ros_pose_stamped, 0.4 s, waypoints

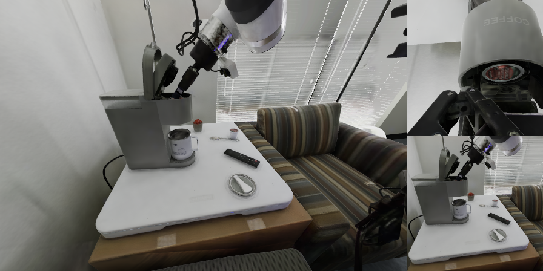R 779 184 281, 41 50 -76, -77 64 0, 61. Camera 393 409 375, 65 -57 -50, -67 -75 -2
pose: {position: {x: 0.7789, y: 0.1841, z: 0.2811}, orientation: {x: -0.398, y: 0.849, z: 0.148, w: 0.313}}
gripper: {position: 0.0607}

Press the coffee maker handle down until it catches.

pose: {position: {x: 0.7701, y: 0.1733, z: 0.2982}, orientation: {x: -0.398, y: 0.851, z: 0.146, w: 0.310}}
gripper: {position: 0.0600}
